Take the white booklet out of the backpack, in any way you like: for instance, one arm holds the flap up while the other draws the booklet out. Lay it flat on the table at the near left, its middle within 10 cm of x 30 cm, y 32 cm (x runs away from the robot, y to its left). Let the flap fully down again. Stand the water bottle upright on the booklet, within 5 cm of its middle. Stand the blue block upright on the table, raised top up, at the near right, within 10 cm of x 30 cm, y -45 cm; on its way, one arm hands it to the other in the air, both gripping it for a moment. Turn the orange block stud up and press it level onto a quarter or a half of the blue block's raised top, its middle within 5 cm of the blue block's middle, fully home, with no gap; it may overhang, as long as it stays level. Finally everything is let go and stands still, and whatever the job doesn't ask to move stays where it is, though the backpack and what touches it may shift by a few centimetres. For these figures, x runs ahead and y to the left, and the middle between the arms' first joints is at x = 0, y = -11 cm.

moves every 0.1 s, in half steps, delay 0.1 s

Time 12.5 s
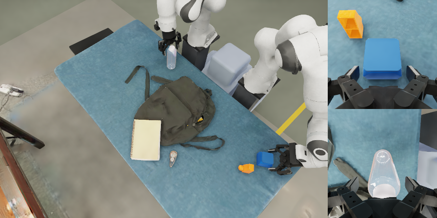C562 R513738474511598483583500555085e579606543 L635766318440579513522501598085e626629379

R503498503
R503498503
R503498503
R503498503500500500460 L499498499501500501460
R503498503500500500460 L499498499501500501460
R501498501500500500460 L499498499501500501460
R501498501500500500460 L499498499501500501460
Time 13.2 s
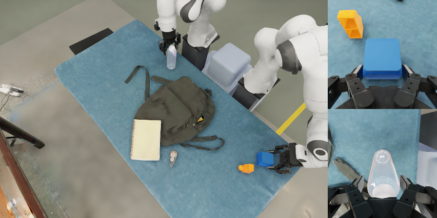C562 R513739474512598483583500555059e579606543 L635766318440579513522501598064e626629379

R501496501499500501460 L499498499501500501460
R501500501499500501460 L499498499501500501460
R501500501499500501460e503502505 L499498499500500500460
R501500501499500501460e500502508
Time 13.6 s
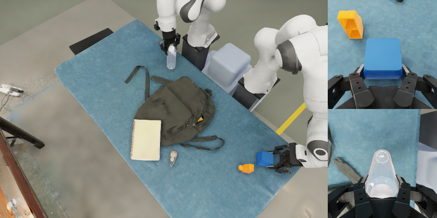C562 R513738474512598483583500555047e580606543 L635766318440579513522501598060e626629379

Re498502511
Re498502511
Re498502511
Re496502510
Re496502510
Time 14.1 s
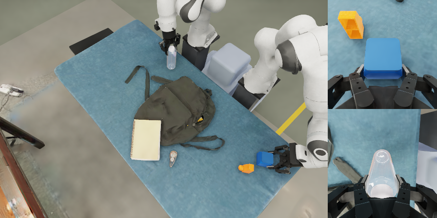C562 R514738474512598483583500556047e580607543 L635765318440579513522501598060e626629379

Re496502510
Re498500509 L500470500
Re498500509 L500440500
R503502503 L501412501
R503460505 L498374506
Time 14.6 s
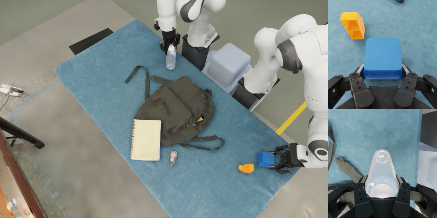C562 R513737473511598482583501555047e582607544 L635762317440579513522501597060e627627381

R503416505 L492350512503502500490
R471396520503504500490 L469348534501508501490
R429380528502506504490 L448356558501512501490
R397402534502510507490 L428400581501514501490
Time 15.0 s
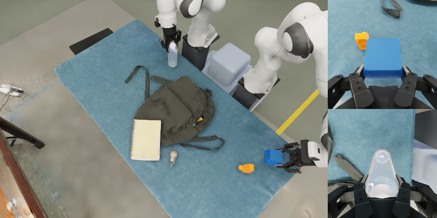C562 R514731475514597481583499556047e587609546 L635744316441579515525501597060e631619390

R386432538504512504490 L416440594503514503490
R385462539506510500490 L416474597501514501490
R386480538507508498490 L422494594500512500490
R383490538507506495490 L425500591500512497490
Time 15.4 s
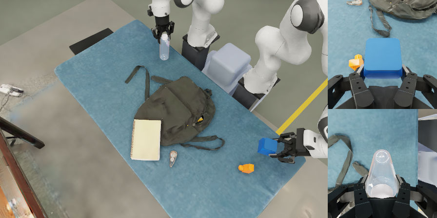C562 R500721482508597478587504549047e591611545 L623733327441578521534500594060e637610405

R376496537508506494490 L424498588500512497490
R370498537510508495490 L423494587499514499490
R363500539508508497490 L424490585497514497490
R362500541510508498490 L426490584497514497490
